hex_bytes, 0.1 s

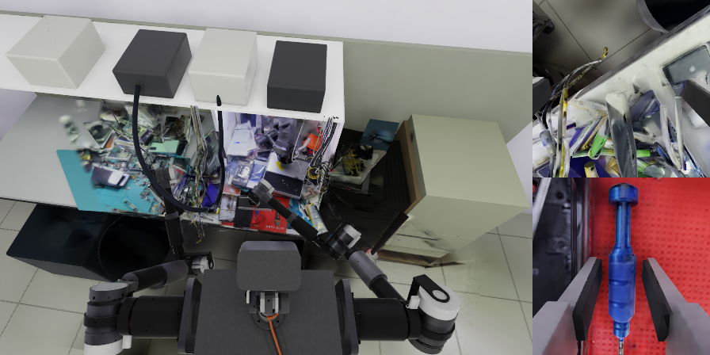R -42 1227 607, 2 94 34, 100 0 -7, 24. L -411 1168 553, 0 100 -2, -74 1 67, 82. Camera 1244, 0 84 53, 100 0 0

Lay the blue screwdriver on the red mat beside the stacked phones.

8027FB7FD8008008009F9800800800800800800007
